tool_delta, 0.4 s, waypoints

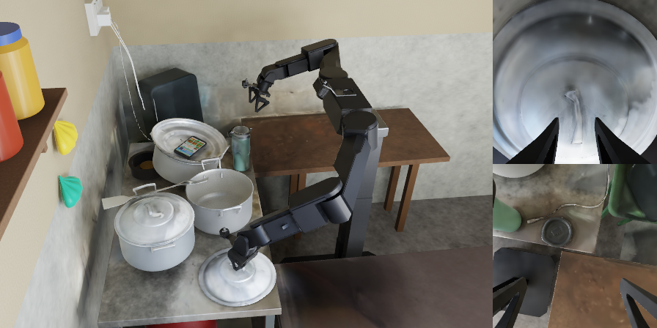R 37 1058 2050, -40 91 -12, -27 0 96, 100. L -24 1207 1152, -20 97 17, 63 0 78, 37. Camera 1268, 0 56 83, 100 0 0

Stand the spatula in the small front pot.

R500500500500500500501 L520504445507508492523
